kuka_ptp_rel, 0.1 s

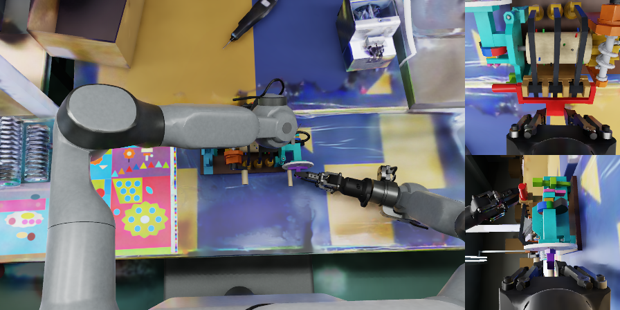R joints -21 42 -86 52 126 -19 -80, 367 -163 65, 27 96 -4, 0 -4 -100, 21. L joints 158 85 -89 -80 34 5 58, 544 -57 123, 46 1 -89, -2 100 0, 30. Camera 136 23 1135, 26 -1 -96, -3 -100 0

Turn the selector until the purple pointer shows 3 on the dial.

R: PTP_REL {A1 -0.32, A2 -0.21, A3 0.31, A4 -0.40, A5 -0.42, A6 -0.20, A7 -0.52}
R: GRIP(21.3)
L: PTP_REL {A1 0.05, A2 0.05, A3 0.64, A4 -0.92, A5 1.26, A6 1.96, A7 0.24}
L: GRIP(0.0)
